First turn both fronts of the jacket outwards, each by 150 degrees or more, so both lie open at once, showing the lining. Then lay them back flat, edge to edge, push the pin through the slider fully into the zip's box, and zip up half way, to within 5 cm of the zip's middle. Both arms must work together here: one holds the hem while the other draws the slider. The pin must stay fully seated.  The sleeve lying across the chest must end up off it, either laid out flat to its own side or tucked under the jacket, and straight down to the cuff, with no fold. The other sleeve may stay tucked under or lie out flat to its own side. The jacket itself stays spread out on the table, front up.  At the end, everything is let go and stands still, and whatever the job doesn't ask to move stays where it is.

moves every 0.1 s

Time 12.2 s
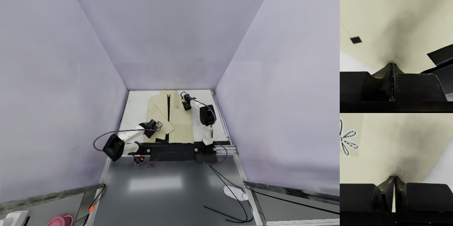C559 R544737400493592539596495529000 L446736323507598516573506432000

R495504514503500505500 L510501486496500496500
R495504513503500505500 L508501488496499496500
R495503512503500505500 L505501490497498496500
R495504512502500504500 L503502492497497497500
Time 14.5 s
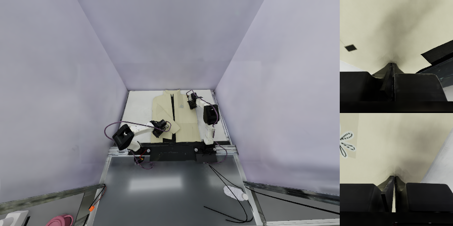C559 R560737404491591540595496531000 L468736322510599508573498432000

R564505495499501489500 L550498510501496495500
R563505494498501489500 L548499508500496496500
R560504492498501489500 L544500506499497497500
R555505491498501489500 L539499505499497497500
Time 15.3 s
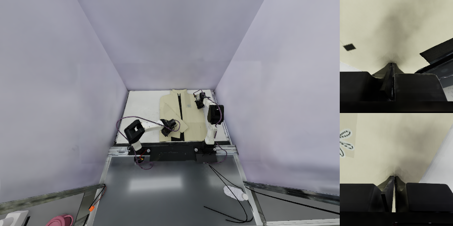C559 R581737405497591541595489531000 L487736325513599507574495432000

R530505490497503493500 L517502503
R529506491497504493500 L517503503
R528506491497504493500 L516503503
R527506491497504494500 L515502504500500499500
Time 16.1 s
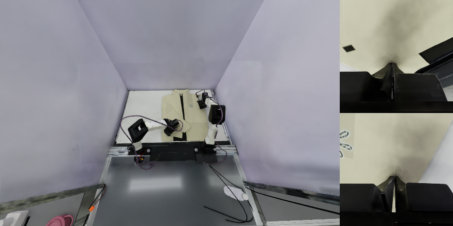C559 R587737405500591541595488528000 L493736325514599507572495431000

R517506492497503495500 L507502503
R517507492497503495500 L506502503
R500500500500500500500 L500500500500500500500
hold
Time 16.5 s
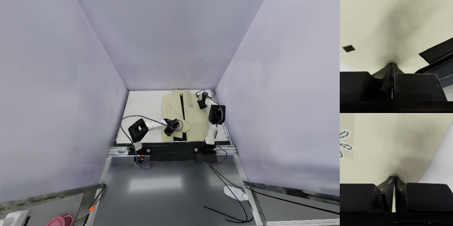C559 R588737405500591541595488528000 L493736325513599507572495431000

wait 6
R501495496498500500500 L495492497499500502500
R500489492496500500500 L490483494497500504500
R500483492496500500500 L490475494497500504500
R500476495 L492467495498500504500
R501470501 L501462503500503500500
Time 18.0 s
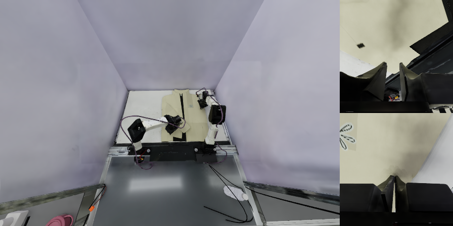C559 R587732402499594535595490530000 L499723329516598507563495423025

R493436505527489512500 L541479546508535494500
R494430489531486515500 L542487548507533495500
R495431478533485517500 L540490548507530495500
R493436470531484518500 L538494540505522496500
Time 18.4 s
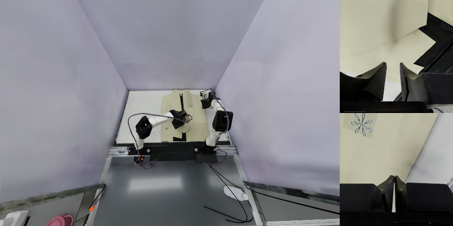C559 R588718395484584552593496535000 L514720342525596508538497407026

R491441465530483518500 L538498532503515497500
R500449463526489514500 L537506522502510498500
R509455460523495510500 L536512516501506499500
R506465475518497506500 L523508508500504500500
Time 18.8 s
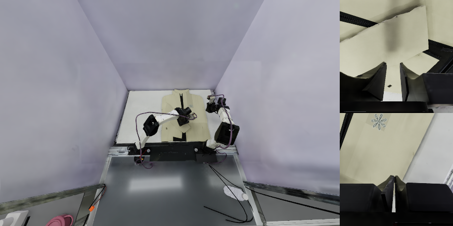C559 R592707381472570566592501538000 L526723350528596508530499405026

R500475490513496503500 L513501504
R493484502509495502500 L504494500
R491491504506495502500 L501490501
R493492504506496501500 L502490502
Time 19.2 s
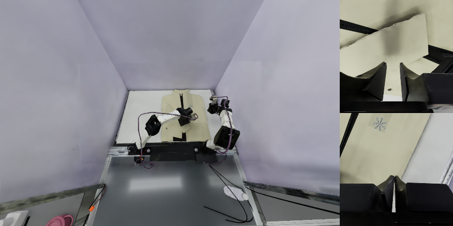C559 R592704379470566569592501539000 L528725350528596507529498404026

R494492504506496501500 L502492502
R495493503505497500500 L501495501
R496493503504498500500 L499498501
R498493502503499500500
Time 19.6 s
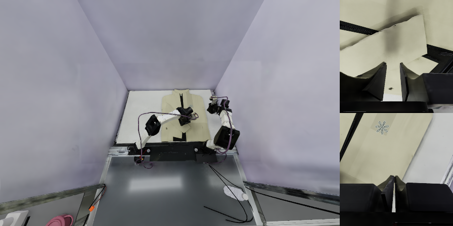C559 R591703380468563571591500541000 L528723350528596507527498404026

R498495501
R499497500
hold
hold
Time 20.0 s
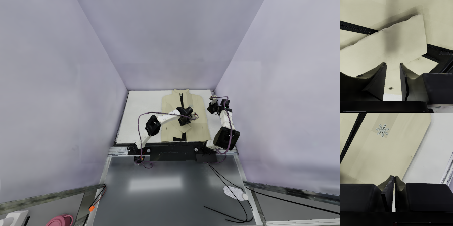C559 R591701380468562572591499542000 L528723350528596506527498404026

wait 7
L505506501502500497500
L510513503503500495500
L507520501503500496500
L502522498
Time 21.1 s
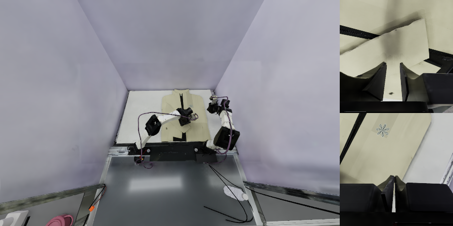C559 R591701380468562572591499542000 L529727351530595508527499404026

L499519496501499499500
L500511496
L501506497
L500506496500500499500
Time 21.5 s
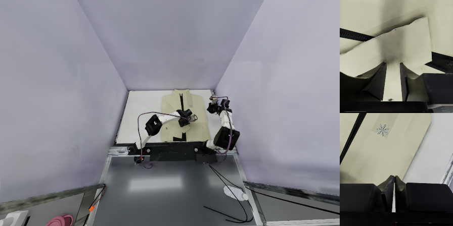C559 R591701380468562572591499542000 L529731350530595508527499404026

L498508495
L496508494499500501500
L495509493
L494510493499499502500
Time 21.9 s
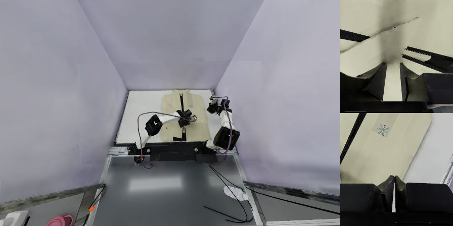C559 R591702380467562572591500542000 L528733350530595507527499404026

L494509493
L496506494
L496506494
L496505495
L496505495
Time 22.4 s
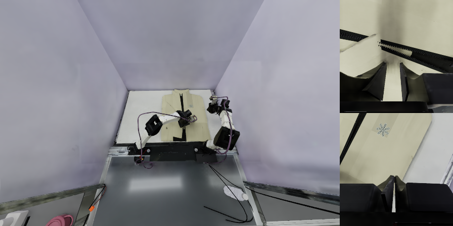C559 R591702380468562572591499542000 L528733350530595507527499404026

L496506494
L496506495
L496505495
L496505495498500503500
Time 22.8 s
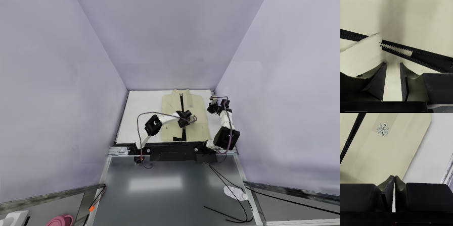C559 R591702380468562572591499542000 L528733350531595508527500404026

L496505495498500503500
L496505495498500502500
L496505496498500502474
L496505496498500502474
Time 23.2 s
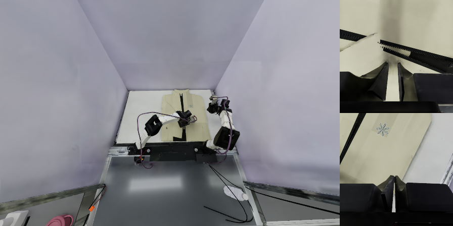C559 R591702380468562572591499542000 L528734349531595508527499404014

L496505497499500502483
L495504500499500503491
L495504500499500503491
L495504500499500503491
L495504500
L496504501
L496504501
L497503501
L497503501
L497503501
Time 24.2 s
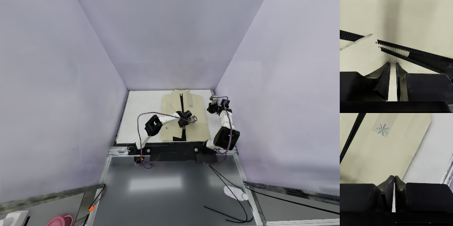C559 R591702380468562572591499542000 L528734348530595507527499404010

L497503501
L498503501
L498503500
L497499499
L497495497499500501491
L503490499500501498491
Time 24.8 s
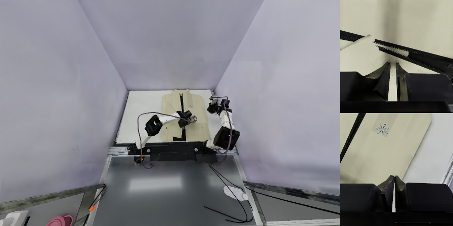C559 R591702380468562571591499542000 L528734348529595507527498404010

L511484501500501493491
L516474504501502484491
L520465506502502476491
L516455503502503470491
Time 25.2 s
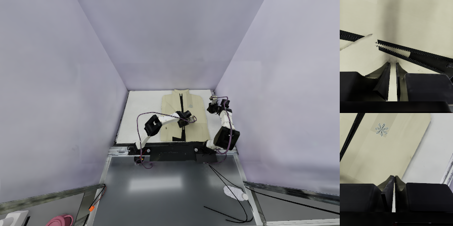C559 R591702380468562571591499542000 L527733348532595507527498404010

L513445501501503466491
L511432501500504462491
L511422503501504460491
L515430506503503465491
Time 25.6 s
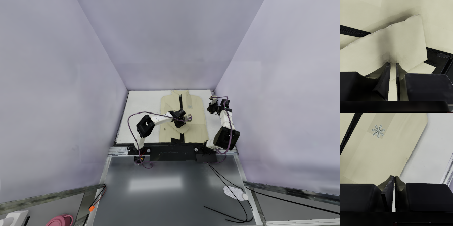C559 R591702380468562571591499542000 L522725345550586501525487404010

L513427508506503465491
R500499501 L509427508507503464491
L509434507507503467491
R499498504501502500500 L504427507507503465491
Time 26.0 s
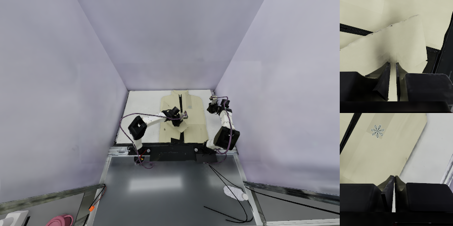C559 R591702380468562571591499542000 L519716345565576500522481404010

R497497507502503500500 L500425507507503464491
R497496507503503500500 L500432507508503467491
R484497511504502500500 L496430506508503467491
R472498512505501501500 L494433506508503467491
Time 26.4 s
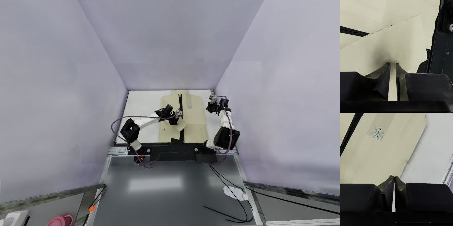C559 R588701383468561572591498542000 L514707345579562500519476405010

R464500512505500502500 L492437505508503468491
R461503509505500503500 L489437505509502469491
R463503508505501503500 L487439504509502470491
R463502507505500502500 L486442504509502472491
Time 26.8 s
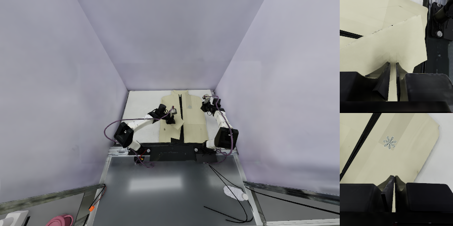C559 R574703385463559572589499546000 L508700345589546501515473405010

R461501507505499502500 L484445504509502473491
R461501508505499502500 L482448504509502474491
R462503507505500503500 L482451503510502476491
R461505507504499503500 L483454502510501478491
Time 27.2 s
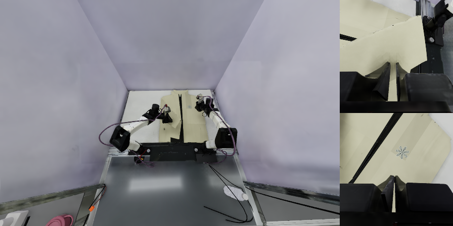C559 R560702387458556572586498552000 L502694346595531502512470405010

R461509507503499503500 L485457502510501480491
R462510508502499503500 L486460501511501482491
R461511508502499503500 L485462501511501483491
R461510508502499503500 L484464501511501484491
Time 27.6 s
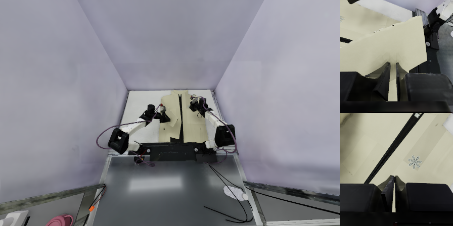C559 R546705389453554570582498557000 L497691347598521503510469406010

R462509508503499503500 L483465501511500484491
R461507508503498503500 L485468501510500486491
R460505510504498503500 L487470500510500487491
R461502511504498503500 L489472500510500489491
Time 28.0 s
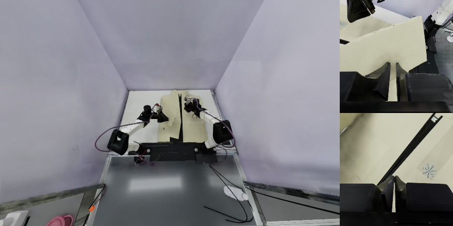C559 R533710389448555566578500562000 L493689348599512505509468406010

R459498513505498504500 L489473499510500490491
R458494515506498504500 L489473499511500490491
R459493515506498504500 L489473498511500490491
R458495514506498504500 L489473498511500490491
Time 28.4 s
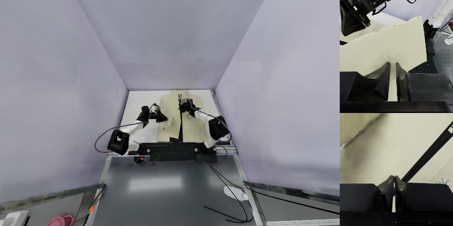C559 R519712390443554563574500567000 L490688348600507506508467406010

R457496513505498504500 L489473497511500490491
R459496513505498504500 L489474497512500491491
R458496513505497504500 L489474496512501491491
R459496513505497504500 L489474496512501491491
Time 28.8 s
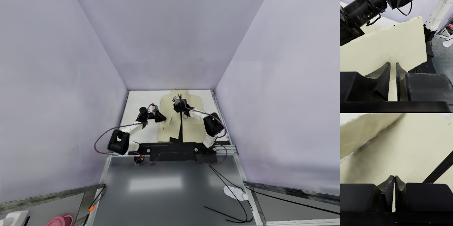C559 R506714392439553559570499572000 L488687348600502507507467406010

R461496512505498504500 L489474496512501491491
R472495510504499504500 L492475496512501493491
R477494509504500504500 L493480497511501494491
R481493509503500504500 L494483498511500495491
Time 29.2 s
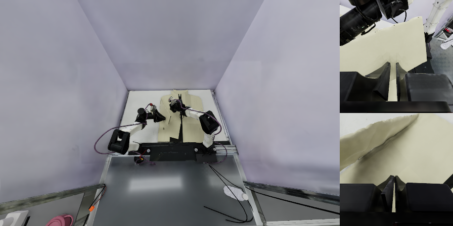C559 R497716393436552557567499575000 L486685348600499507506466406010

R480493510504500504500 L493486498510500496491
R480494508503500504500 L494487498510499496491
R483495506503500503500 L494487499510499497491
R486494506503501503500 L494488499509499497491
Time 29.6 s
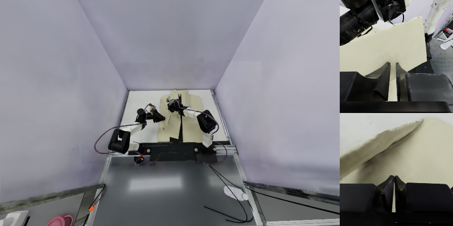C559 R491717393435551556565499576000 L485686348600498507506466406010

R488493507503501503500 L494488500509499497491
R489493507503501503500 L494489500508499497491
R488493507503501503500 L494490499508499497491
R490494506502501503500 L495490499508499497491
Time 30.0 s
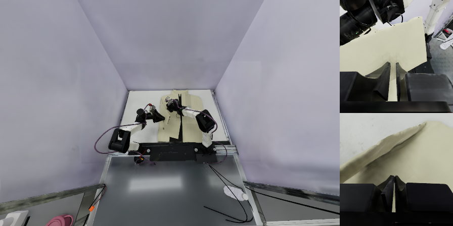C559 R489717394434551555564499577000 L485686348600497507505466406010

R492494505502501503500 L495490499508499498491
R495493505502502503500 L495490499508499498491
R497493505502502503500 L496490499508499498491
R497493505502502503500 L496490499507499498491
